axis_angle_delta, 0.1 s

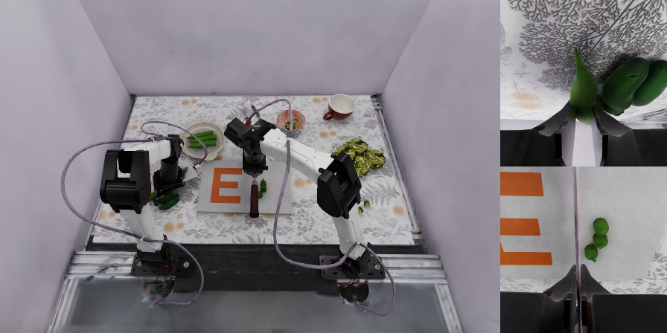R 286 8 115, 31 -1 -95, 0 -100 1, 2. L 253 362 19, -15 24 -96, -89 -45 3, 14. Camera -198 2 934, 53 2 -85, 2 -100 -2

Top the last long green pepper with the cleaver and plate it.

right position: 0.0 0.0 0.0; rotation: 0.72 -0.67 0.18 0.1; gripper: 0.0
left position: 0.3 0.1 0.1; rotation: -0.02 -0.85 0.52 0.7; gripper: 0.0
